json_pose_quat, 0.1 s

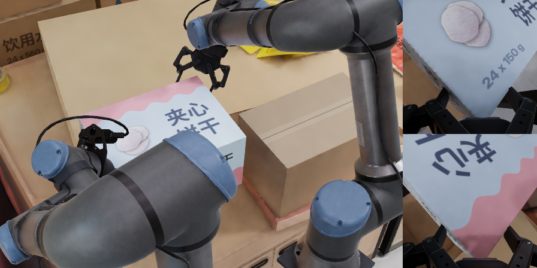R 563 -357 215, -5 58 -81, 81 50 31, 88. L 428 -28 215, 11 -60 -79, -82 -50 26, 88. Camera -373 455 1311, 52 -47 -71, -67 -74 0
{"right": {"position": [0.563, -0.357, 0.215], "rotation": [0.161, -0.428, -0.850, -0.262], "gripper": 0.088}, "left": {"position": [0.428, -0.028, 0.215], "rotation": [0.255, 0.845, -0.428, 0.196], "gripper": 0.088}}

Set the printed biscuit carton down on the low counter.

{"right": {"position": [0.567, -0.341, 0.204], "rotation": [0.164, -0.424, -0.850, -0.267], "gripper": 0.087}, "left": {"position": [0.430, -0.024, 0.206], "rotation": [0.257, 0.841, -0.429, 0.204]}}
